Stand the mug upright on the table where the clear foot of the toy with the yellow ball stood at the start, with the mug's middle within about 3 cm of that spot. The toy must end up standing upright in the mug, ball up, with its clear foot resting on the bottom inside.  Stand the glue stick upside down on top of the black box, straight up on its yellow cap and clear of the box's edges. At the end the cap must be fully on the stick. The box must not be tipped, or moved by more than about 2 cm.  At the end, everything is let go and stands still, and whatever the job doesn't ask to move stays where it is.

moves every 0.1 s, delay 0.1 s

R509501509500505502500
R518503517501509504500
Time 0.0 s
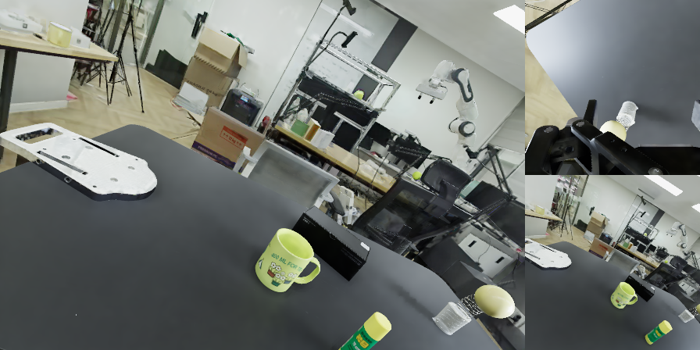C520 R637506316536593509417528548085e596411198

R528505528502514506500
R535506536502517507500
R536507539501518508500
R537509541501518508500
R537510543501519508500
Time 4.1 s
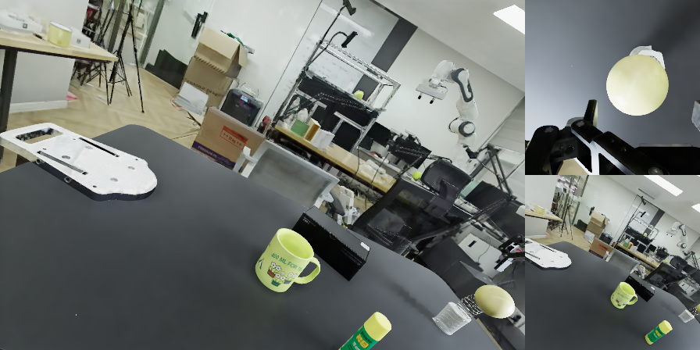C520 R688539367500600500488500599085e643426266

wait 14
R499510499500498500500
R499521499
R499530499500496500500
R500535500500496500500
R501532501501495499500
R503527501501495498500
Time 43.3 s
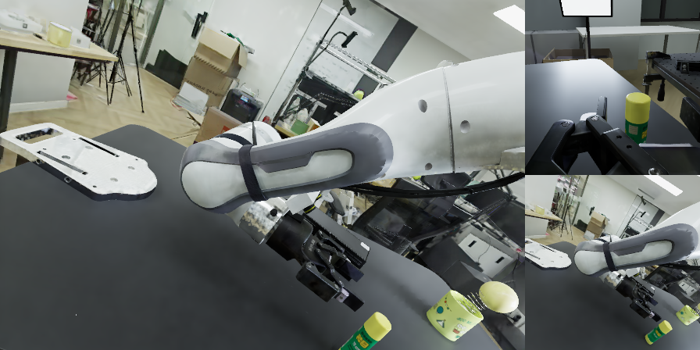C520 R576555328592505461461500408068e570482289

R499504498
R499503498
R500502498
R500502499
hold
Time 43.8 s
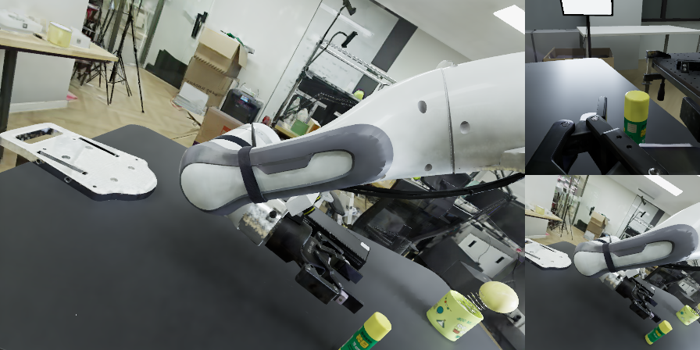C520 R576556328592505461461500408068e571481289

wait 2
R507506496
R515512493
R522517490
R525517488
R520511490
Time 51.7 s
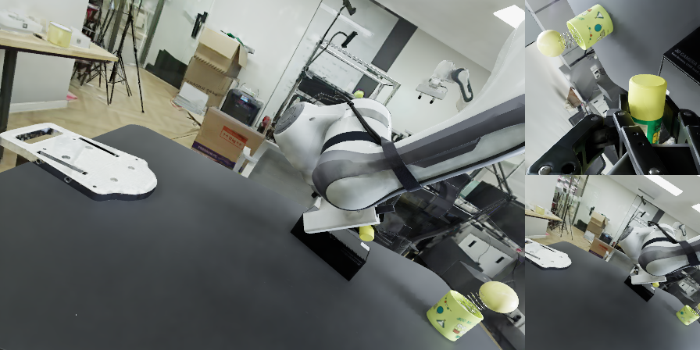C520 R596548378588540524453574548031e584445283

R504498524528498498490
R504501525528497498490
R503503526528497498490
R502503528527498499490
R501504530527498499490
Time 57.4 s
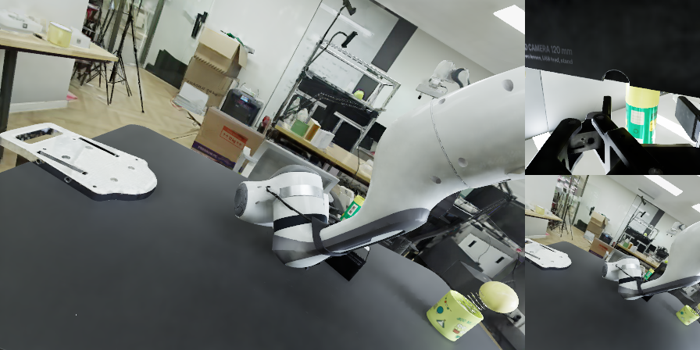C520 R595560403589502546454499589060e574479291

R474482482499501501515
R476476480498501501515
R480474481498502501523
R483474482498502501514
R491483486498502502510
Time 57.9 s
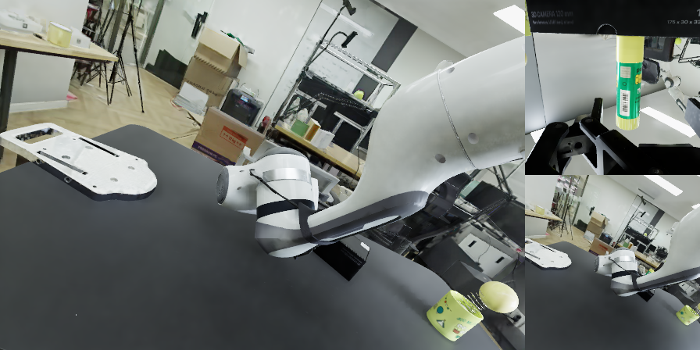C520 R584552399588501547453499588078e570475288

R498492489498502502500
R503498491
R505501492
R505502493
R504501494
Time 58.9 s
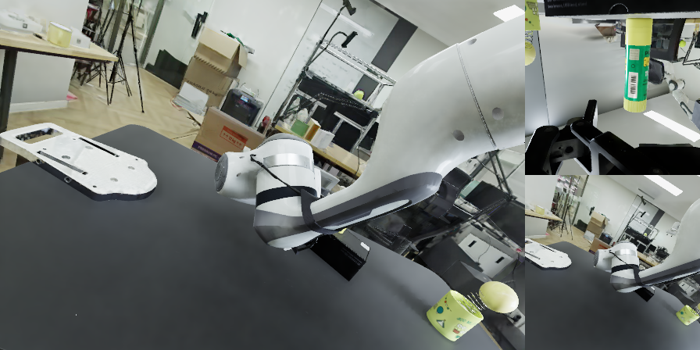C520 R582549395589504545455500589085e569470286

R500501502
R499501502
R499501502
R499501502
R499501502
R499501502
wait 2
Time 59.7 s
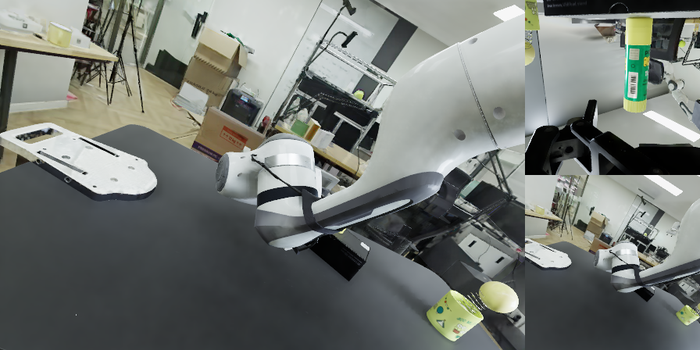C520 R582549395589504545455500589085e569469286

hold
hold
hold
hold
hold
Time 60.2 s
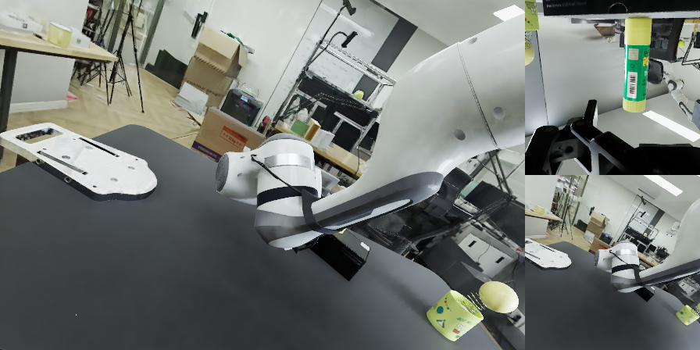C520 R582549395589504545455500589085e569469286

hold
hold
hold
hold
hold
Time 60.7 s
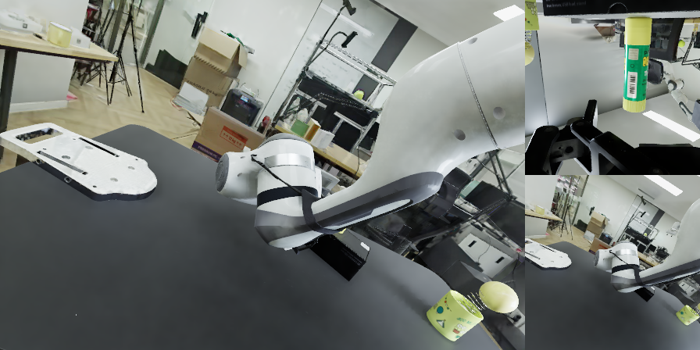C520 R582549395589504545455500589085e569469286

hold
hold
hold
hold
hold
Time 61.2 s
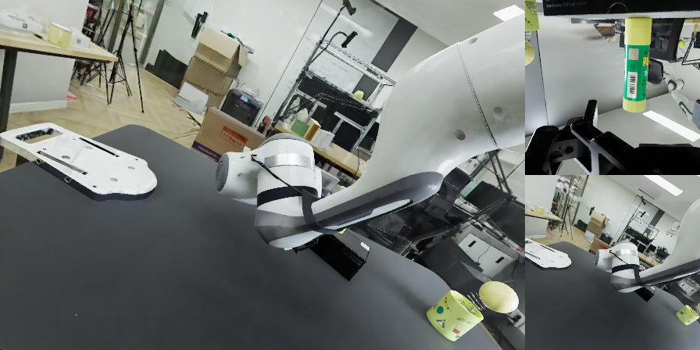C520 R582549395589504545455500589085e569469286

done
